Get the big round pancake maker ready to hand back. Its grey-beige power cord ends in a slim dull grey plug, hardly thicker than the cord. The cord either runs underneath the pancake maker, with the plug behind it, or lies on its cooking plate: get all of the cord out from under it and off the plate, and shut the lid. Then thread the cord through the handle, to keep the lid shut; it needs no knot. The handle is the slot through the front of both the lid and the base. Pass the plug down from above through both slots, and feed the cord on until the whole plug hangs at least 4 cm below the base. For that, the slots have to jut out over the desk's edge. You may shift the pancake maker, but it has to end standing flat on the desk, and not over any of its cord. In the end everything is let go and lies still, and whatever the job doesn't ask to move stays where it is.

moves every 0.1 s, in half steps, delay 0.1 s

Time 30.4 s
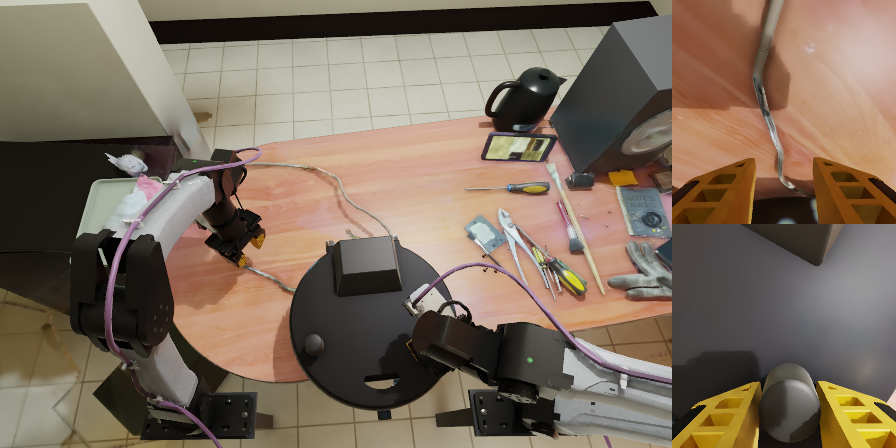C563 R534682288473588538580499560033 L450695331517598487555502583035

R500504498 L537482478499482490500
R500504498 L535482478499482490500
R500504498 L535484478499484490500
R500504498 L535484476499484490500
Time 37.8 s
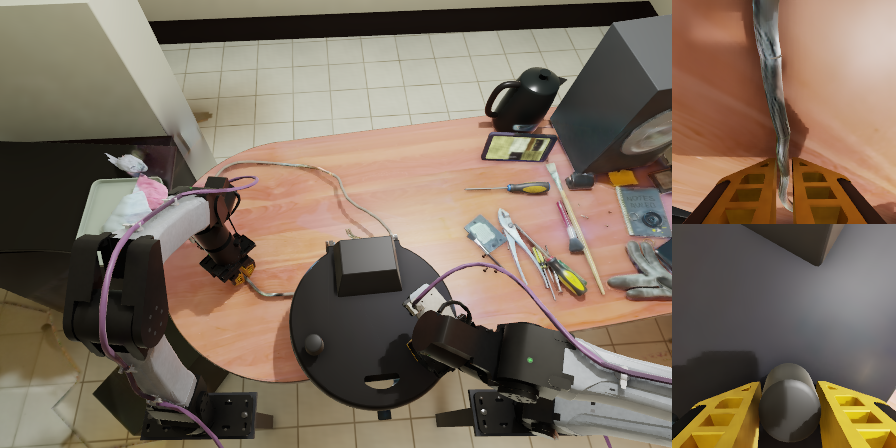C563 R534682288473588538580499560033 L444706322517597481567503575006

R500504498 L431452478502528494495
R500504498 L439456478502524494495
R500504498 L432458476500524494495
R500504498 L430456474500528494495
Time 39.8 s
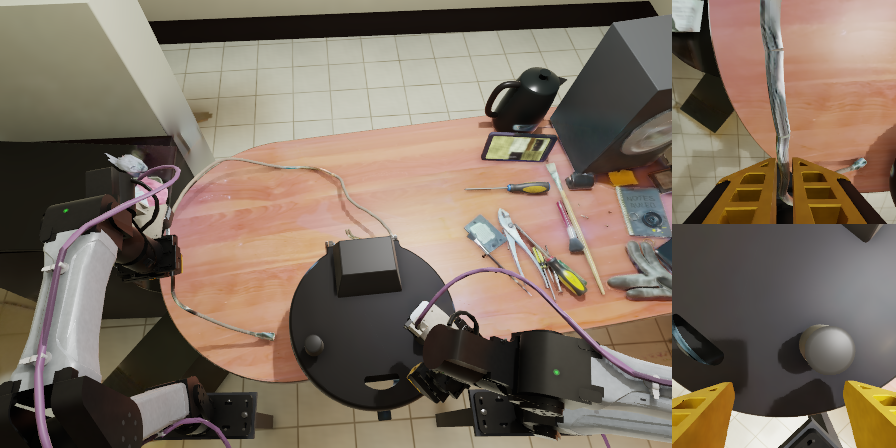C563 R536676277467591526568504573071 L420670315505599515599493512006

R534458526523506515500 L555406487531532486495
R534470524523500513505 L555406485533532484495
R535480522523494511505 L557400484535532484495
R532486524521500509500 L553408487533528486495
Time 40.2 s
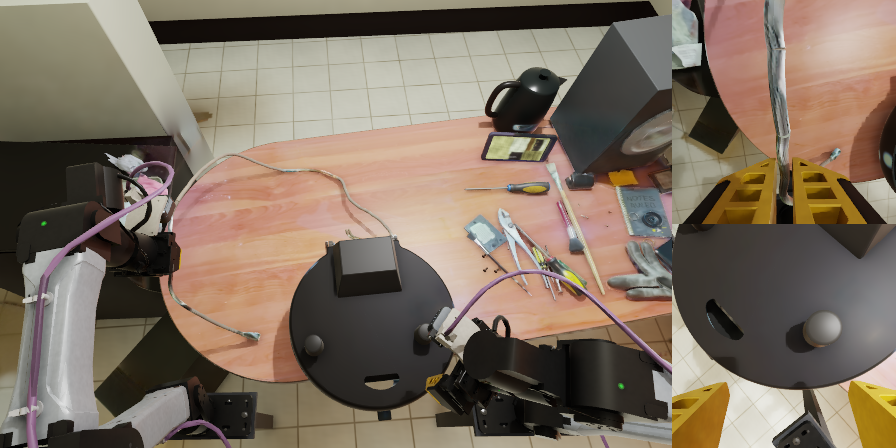C563 R539669274454585525558507581078 L424659314509596527600492496006

R532478524523496513505 L559398484537532486495
R530476524523494515500 L563396480539534486495
R526484526521502511500 L557408482533530486495
R527482522521498513500 L565404478537532486495
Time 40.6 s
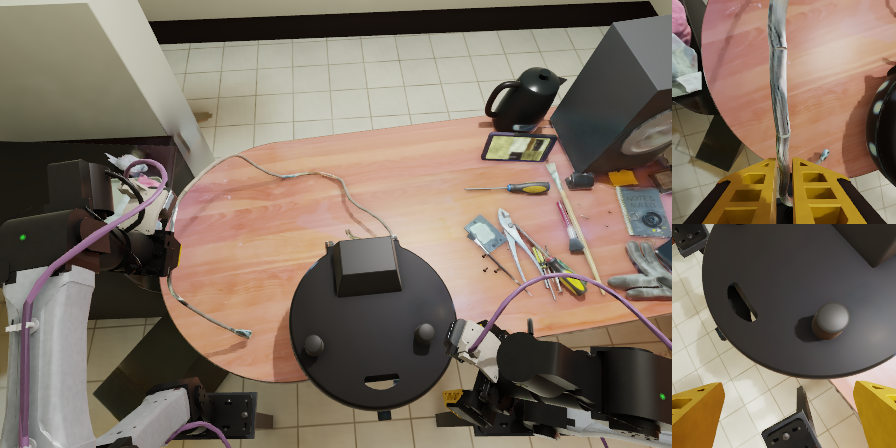C563 R543667271443580521544507590084 L429649314513592537598493483006

R527480520519494515500 L572402473539536486495
R526482524517500513500 L569410474535530486495
R525480518517494513509 L574406467539532486495
R523482511517488511509 L582408463539532486495
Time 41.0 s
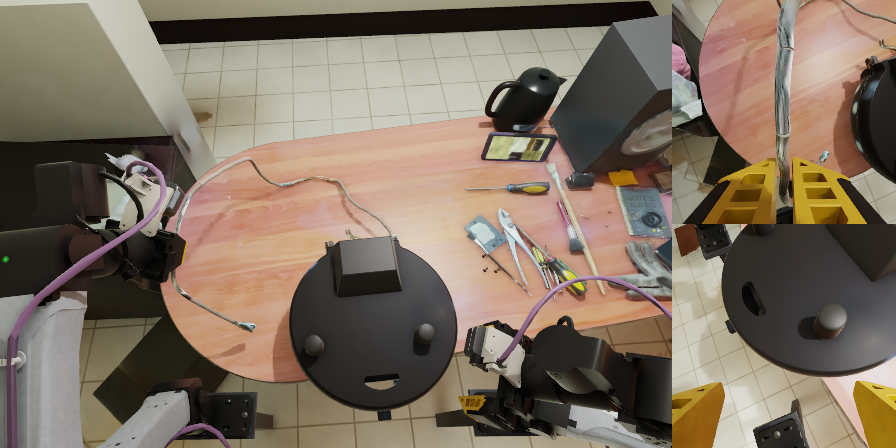C563 R547665270435574518532506595086 L435640312519587546595495470006

R523482511517492511505 L578414463537530484495
R515488509514494507500 L582412461539528484495
R509492509510500503500 L582414461539524484495
R507492518508508502500 L586412463541522483495
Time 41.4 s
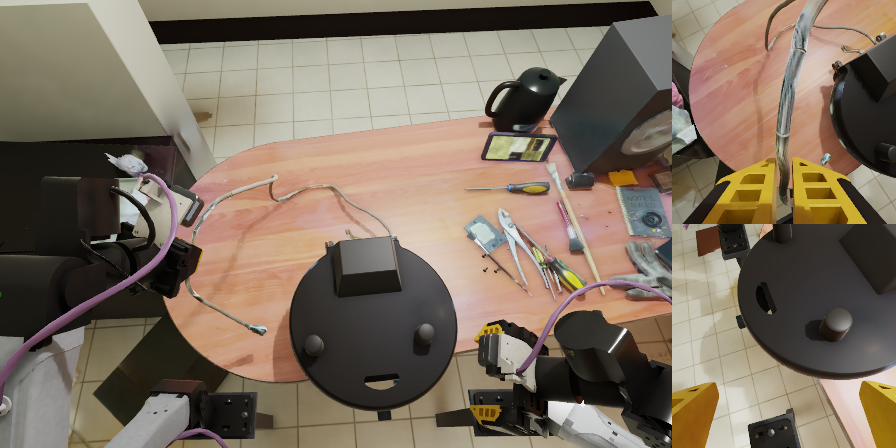C563 R549663268429569513521503598092 L446634307527582551588499453006

R510494525508518500500 L578408467543516481495
R510496531508522498500 L572406471545512479495
R512496533506526498500 L572404473545508477495
R512496535506526498500 L545414485537500476495
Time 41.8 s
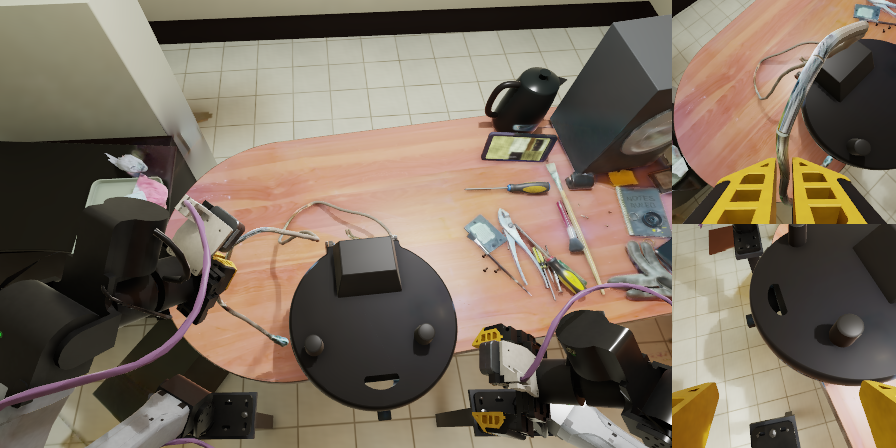C563 R548663267427568510516503599092 L460629300537576553577506437006

R510496531506524498500 L541412487534496474495
R508498528506518496500 L543408487536496472495
R505496522506514498500 L568402472538508472495
R503494518506508500500 L543410485532500468495
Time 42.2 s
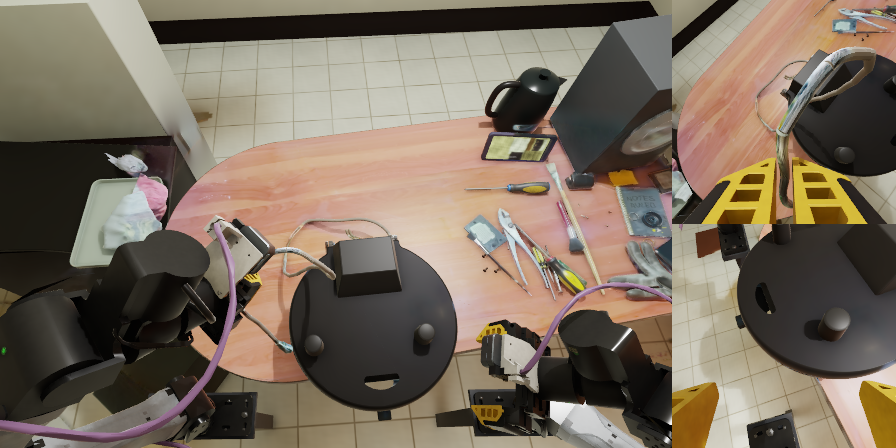C563 R549663269429569516524502597092 L470625295542570558570515430006

R501494512506504500500 L542414491530496466495
R498492506 L549418489528498466495
R496492502 L569418474530510468495
R496492502 L574424471528510466495
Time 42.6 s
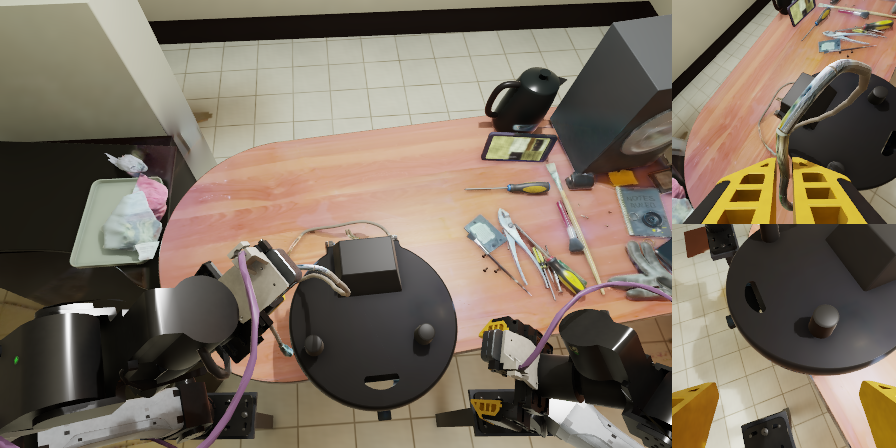C563 R550663271431569519527500596092 L479620291548562562564525427006

R498494500 L572428473526508464495
L568434472524506464495
L547444483516502467495
L539450486512502467495
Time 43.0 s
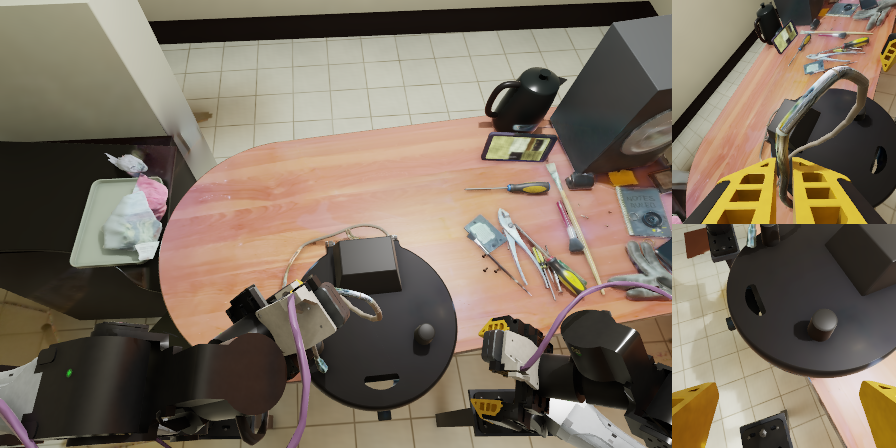C563 R550662271430569520527499596092 L492618285555553564556534424006

L531452488510502469495
L535456482508506471495
L533458484506506474495
L527458486506506474495
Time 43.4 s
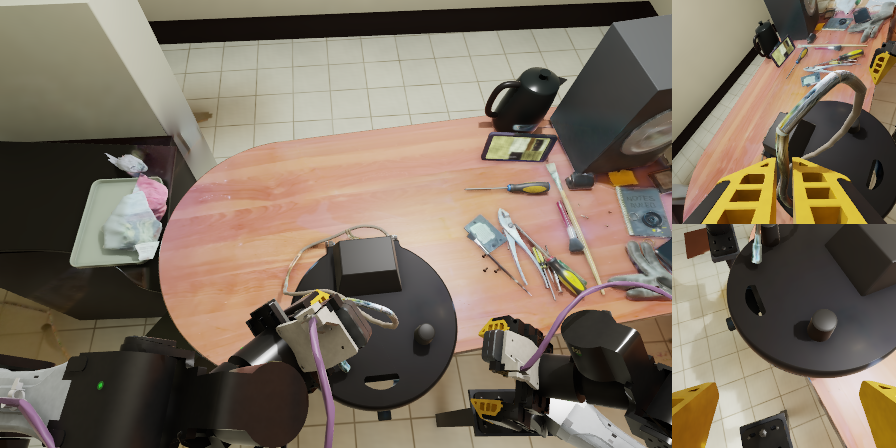C563 R550662271430568520527499596092 L498618283559547566555537425006

L521458489505506476495
L519458489505506476495
L517456489503504476495
L517460487503504476495
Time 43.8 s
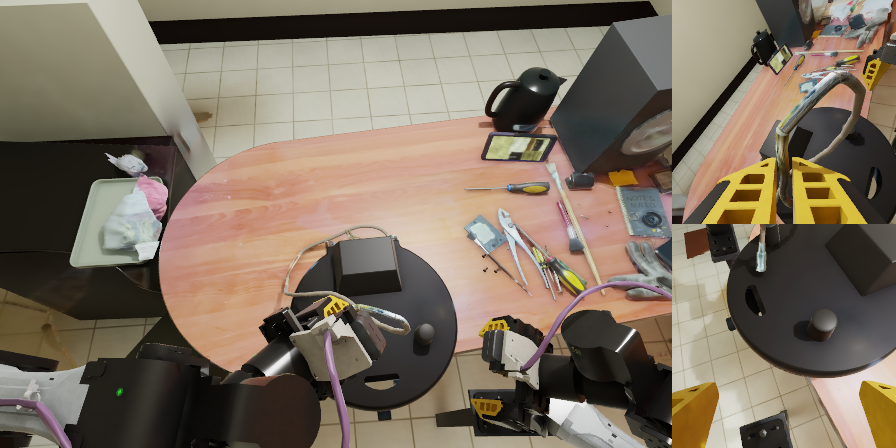C563 R550662271430568520527499596092 L501618281561544566553539425006

L517460487503506478495
L511460491501504478495
L506458494499502478495
L502458496497502476495
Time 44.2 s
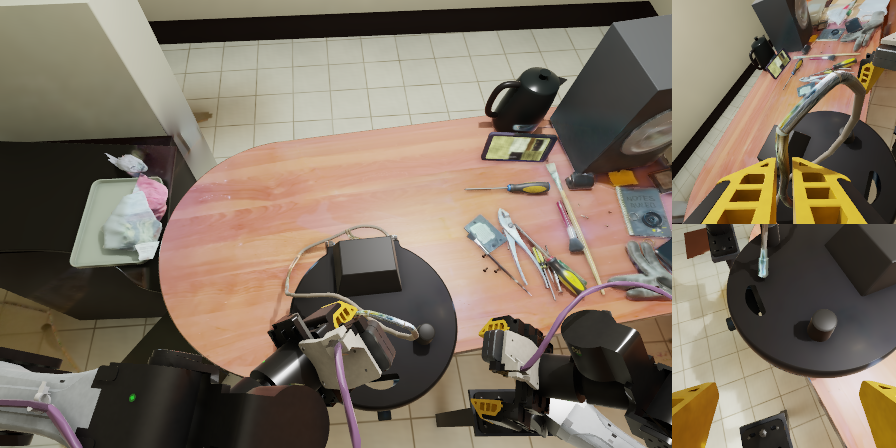C563 R550662271430568520527499596092 L503618280562542566552541425006

L502458496497502476495
L500458496497502478495
L500460496497502478495
L498462496497502480495
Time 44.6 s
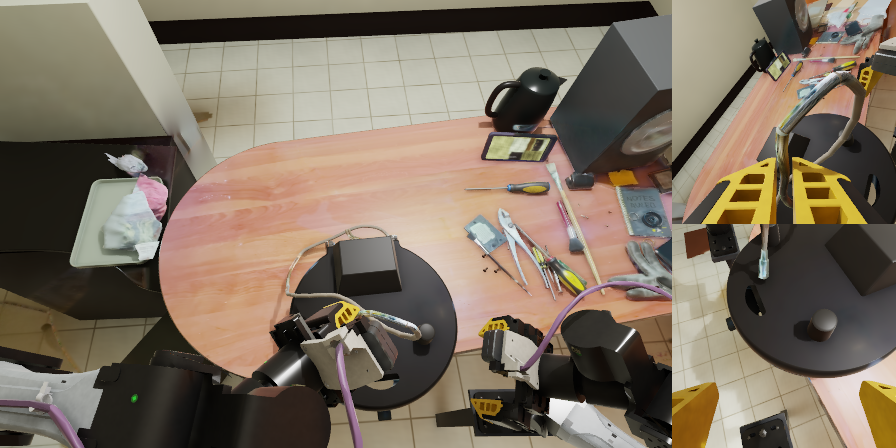C563 R550662271430569520527499596092 L504617280563541566553540425006

L496466496497502482495
L494474496497502486495
L496484498498502492495
L500492498
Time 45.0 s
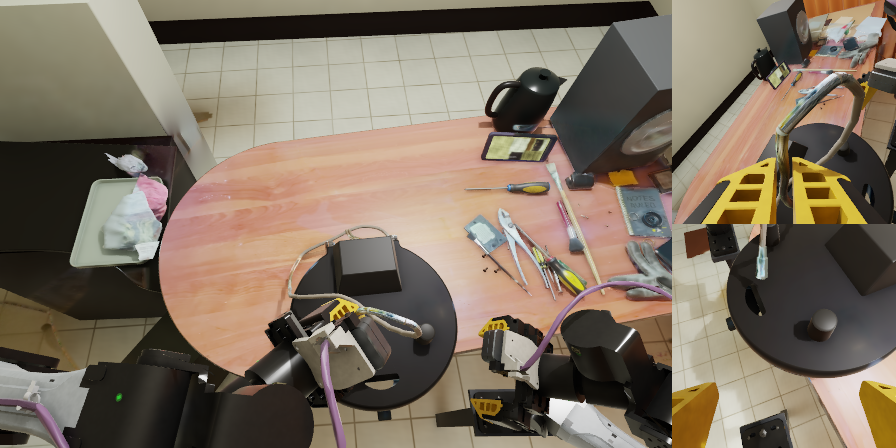C563 R550662271430569520527499596092 L504614280566537566555536425006

L502498498
hold
hold
hold
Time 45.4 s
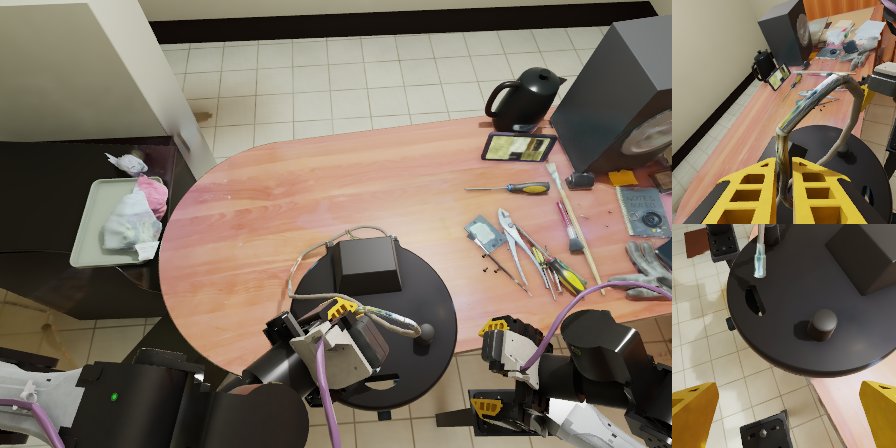C563 R550662271430569520527499596092 L503613280566536566556535425006

hold
L502504498
L502504498
L502504500
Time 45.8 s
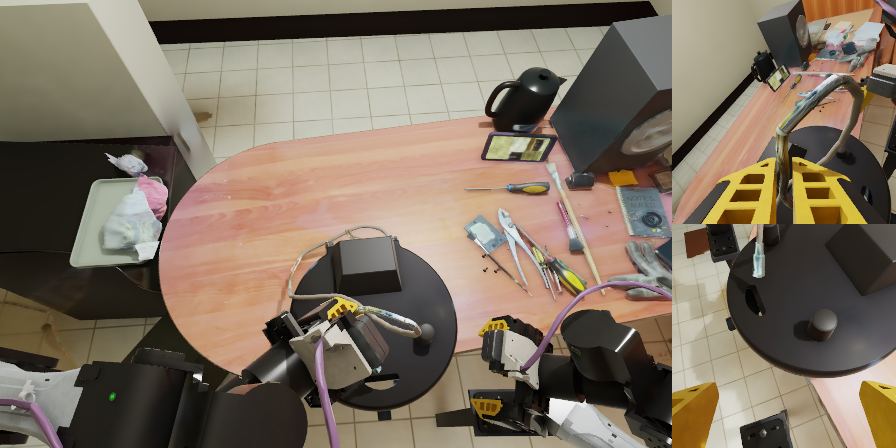C563 R550662271430569520527499596092 L504613279567536565555535424006

hold
hold
hold
hold
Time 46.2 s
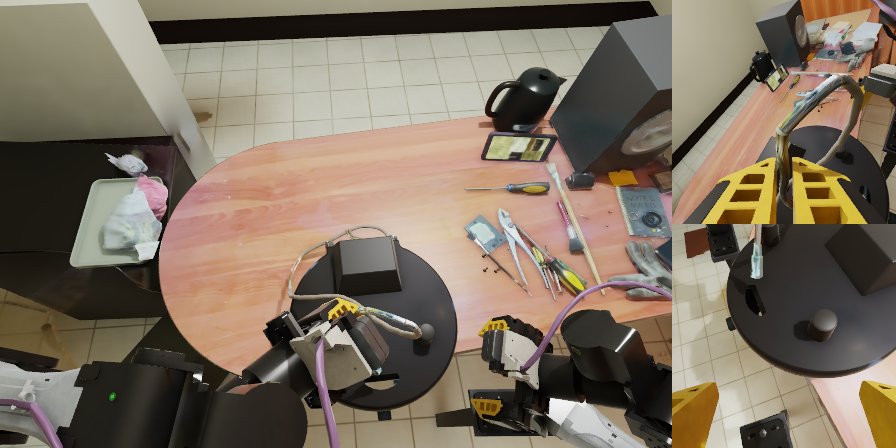C563 R550662271430569520527499596092 L504613279567536565555534424006

hold
L507512492
L513518485
L517522483
L513522489
L508524498500492498495
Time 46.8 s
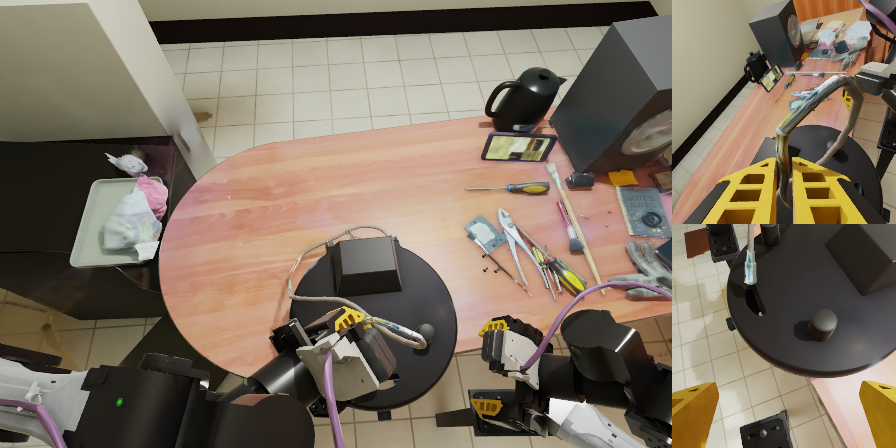C563 R550662271430569520527499596092 L506614277569538562552535422006

L504526502500490498495
L502530502502490498495
L502530502502490498495
L502530502502492498495
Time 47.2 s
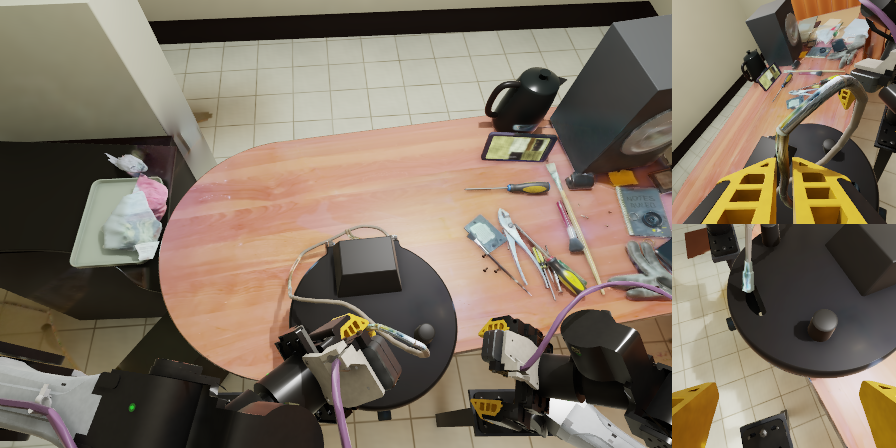C563 R550662271430569520527500596092 L507617275568538562552535422006

L500520504500492496495
L496512504500492496495
L494508506500492496495
L494508506502492496495
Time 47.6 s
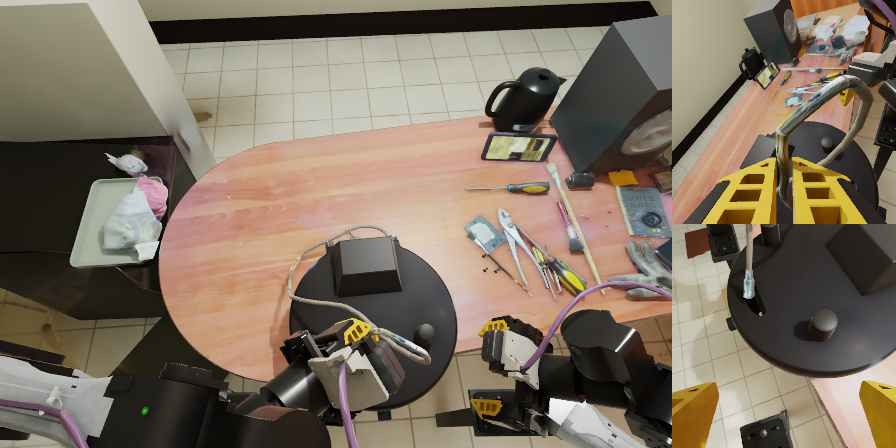C563 R550662271430569520527500596092 L508619275568538562551535422006

L494508506502492496495
L494508506502492496495
L494504504500492496495
L494500504500494496495
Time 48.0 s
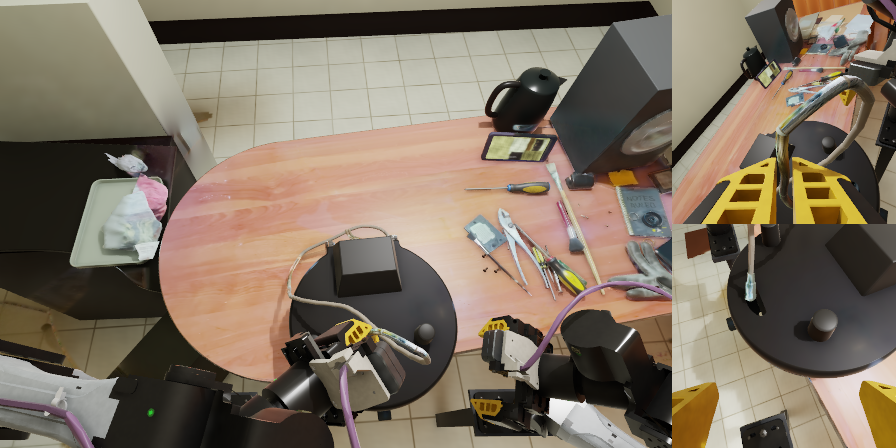C563 R550662271430569520527500596092 L508620275567538564553535423006

L494498504
L496498502
hold
hold
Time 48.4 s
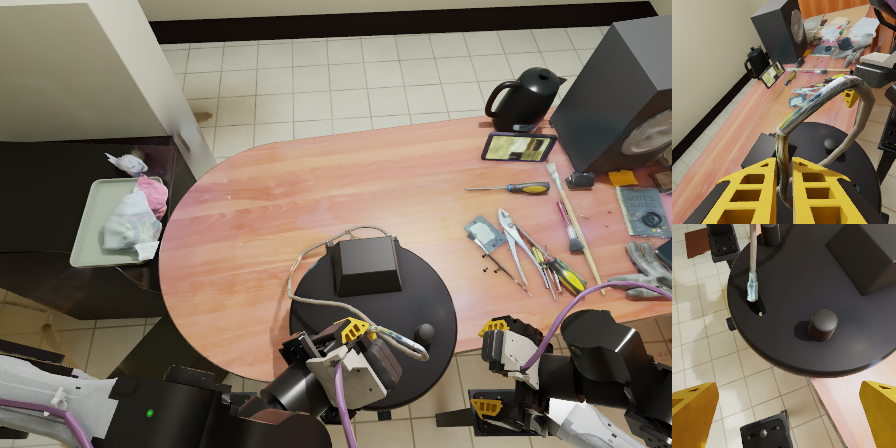C563 R550662271430569520527500596092 L507620276566537565555534424006

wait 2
L500512500
L502524498
L502538498
L504540496
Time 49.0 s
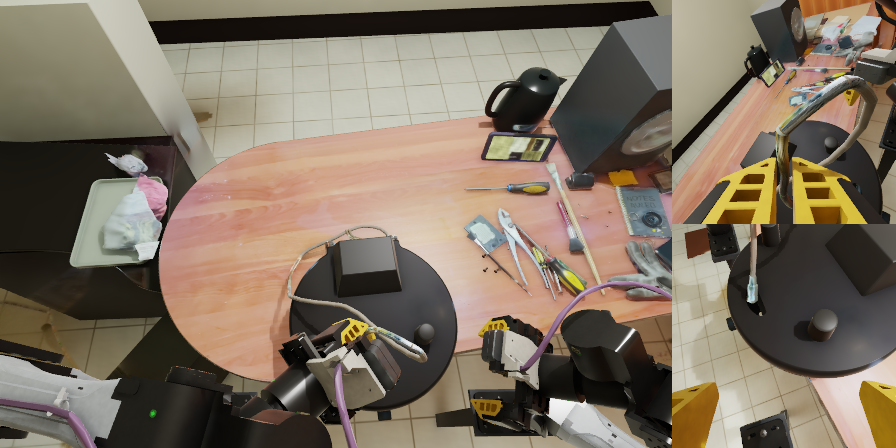C563 R550662271430569520527500596092 L507622276566537565555535424006

L506542496
L506544494
L508548494496502496495
L508550494494502496495
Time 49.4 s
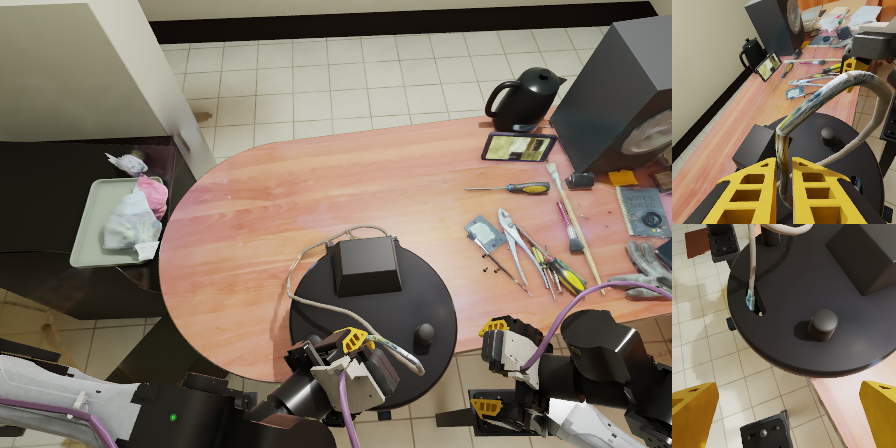C563 R550662271430569520527500596092 L507631275566538565554536424006

L509554491494502496495
L511562489492504497495
L513570485486508497495
L517572483480510497495
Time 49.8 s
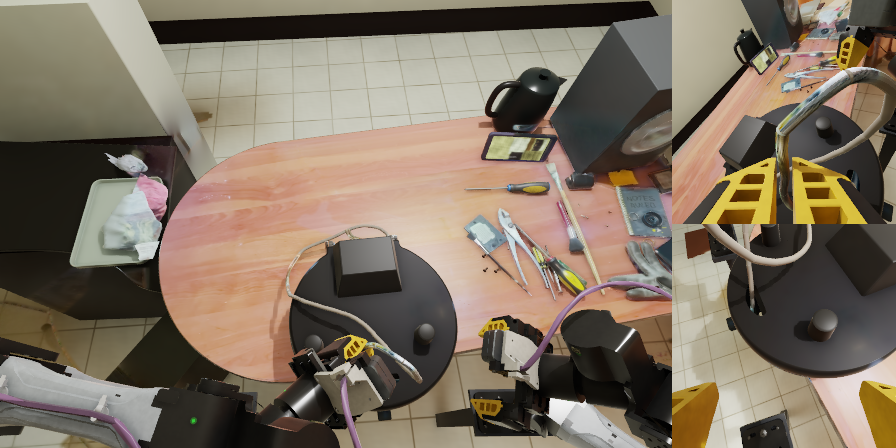C563 R550662271430569520527500596092 L507640275566539565555534424006

L521574479474514498495
L525580476468516498495
L525586478466516498495
L525588478464516498495
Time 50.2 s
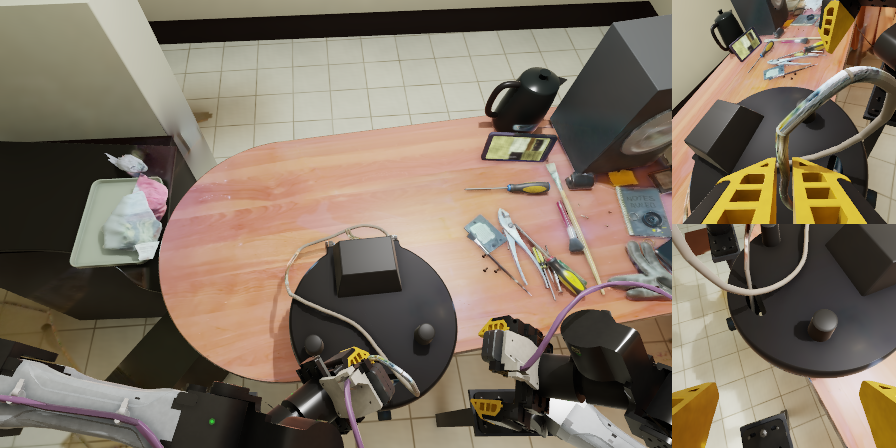C563 R550662271430569520527500596092 L509653272568545557551527418006

L523562481472514498495
L523556481472514498495
L525556480474514498495
L521564483476514501495
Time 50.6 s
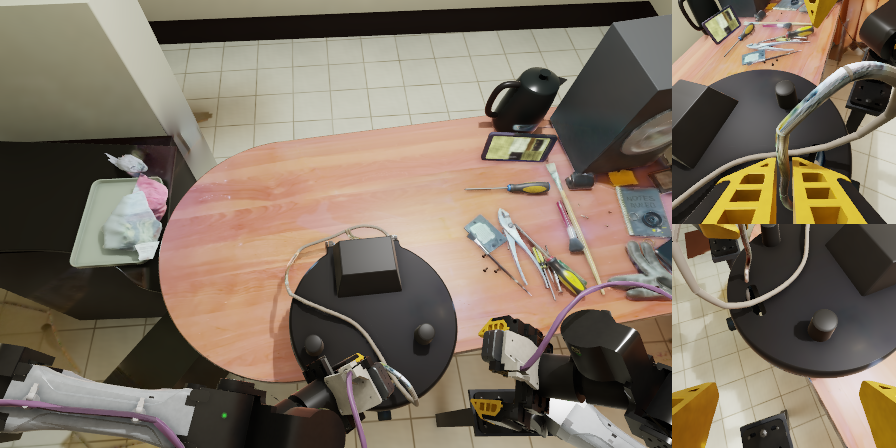C563 R550662271430569520527500596092 L510662271571551548548516414006

L517550485480512503495
L517540485482512501495
L515536487484510501495
L513540487484510503495
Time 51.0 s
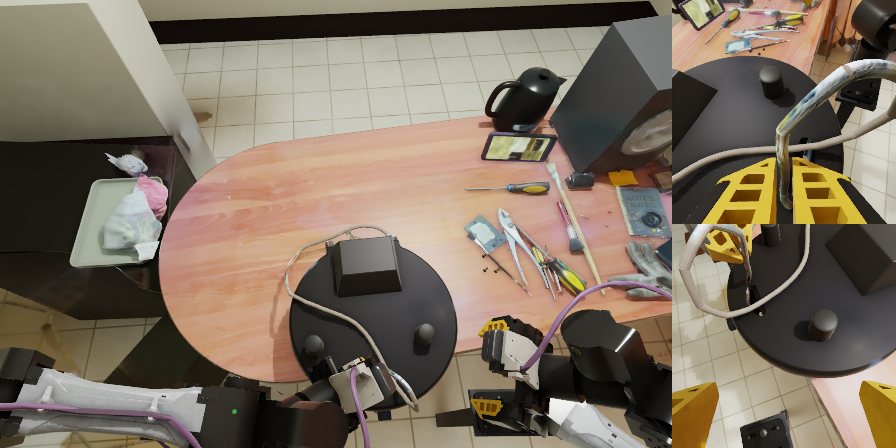C563 R550662271430569520527500596092 L512668269573554543545509411006

L511540489484510503495
L509536491486508503495
L509536491486508503495
L509536489488508505495
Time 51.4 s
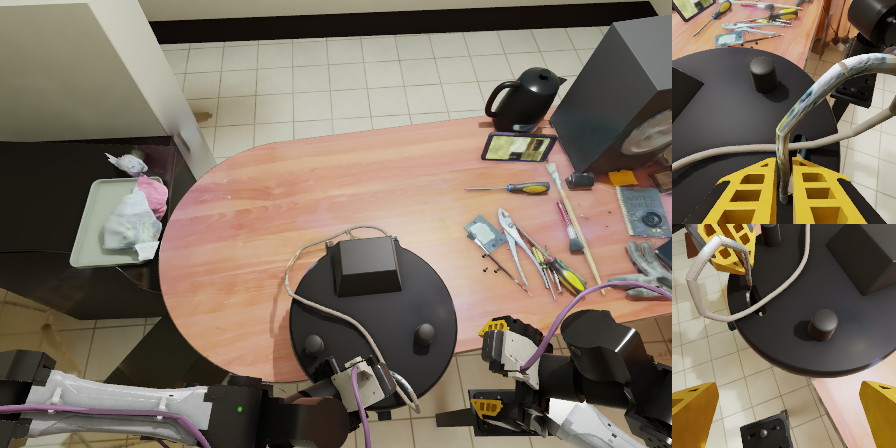C563 R550662271430569520527500596092 L513671269574555539543505410006

L507534492488508505495
L505530492490508505495
L504524494490506505495
L504522494492506504495
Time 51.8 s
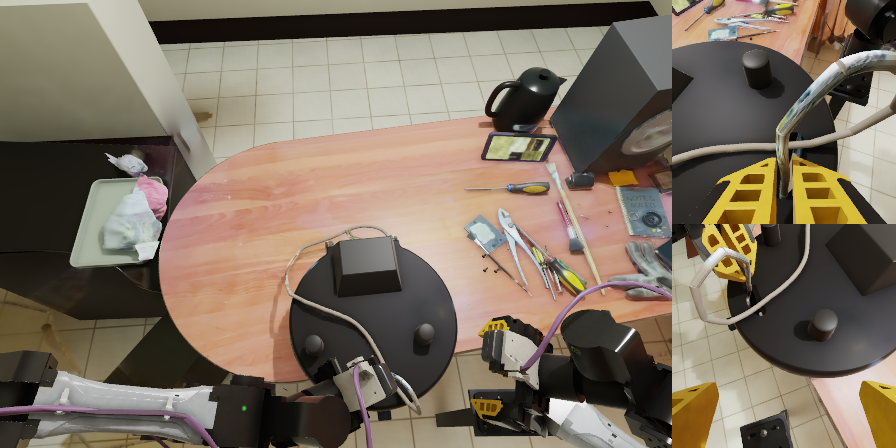C563 R550662271430569520527500596092 L514674268574556537542503409006

L502520494492506506495
L502520496492506506495
L502520496494506506495
L502516496494504506495
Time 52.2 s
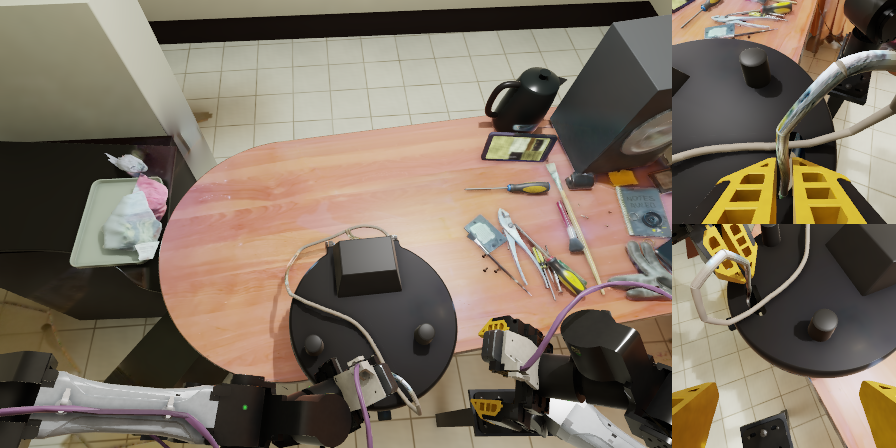C563 R550662271430569520527500596092 L514674268574557535542502409006

L500512494496504504495
L500506496
hold
hold
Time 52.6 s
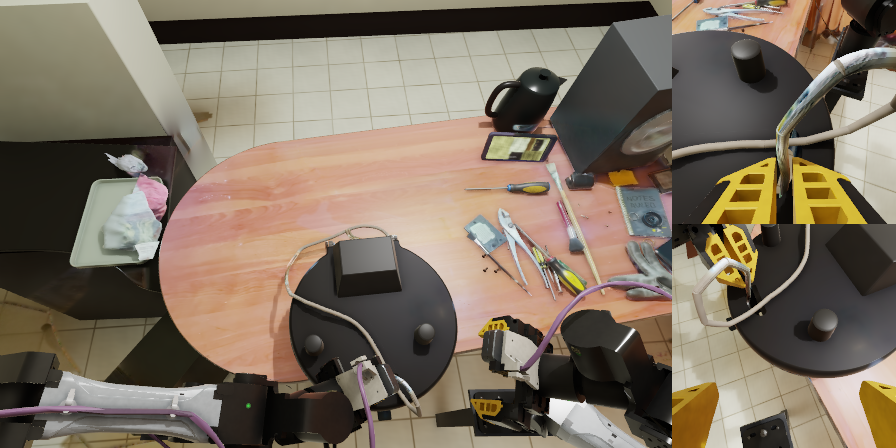C563 R550662271430569520527500596092 L514676267574559533540500408006

hold
hold
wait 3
L498502502502500500525
L498502502502500500525
